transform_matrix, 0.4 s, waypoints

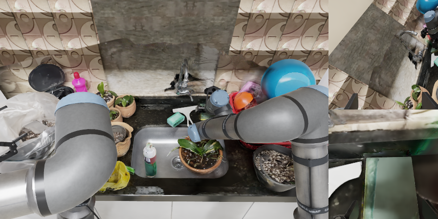R 719 -194 38, 53 -2 -85, -5 -100 0, 88. L 263 460 482, 82 -55 -11, -39 -42 -82, 87. Camera -155 46 957, 70 0 -72, 1 -100 0
right matrix: 0.847 -0.051 0.529 0.719 -0.045 -0.999 -0.024 -0.194 0.530 -0.004 -0.848 0.038; gripper: 0.088
left matrix: -0.408 -0.391 0.825 0.263 -0.718 -0.420 -0.554 0.460 0.564 -0.819 -0.110 0.482; gripper: 0.087

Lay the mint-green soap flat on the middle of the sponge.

right matrix: 0.839 -0.038 0.543 0.678 -0.035 -0.999 -0.016 -0.163 0.543 -0.006 -0.840 0.062; gripper: 0.087
left matrix: -0.407 -0.391 0.825 0.263 -0.719 -0.420 -0.554 0.460 0.563 -0.819 -0.110 0.482; gripper: 0.088
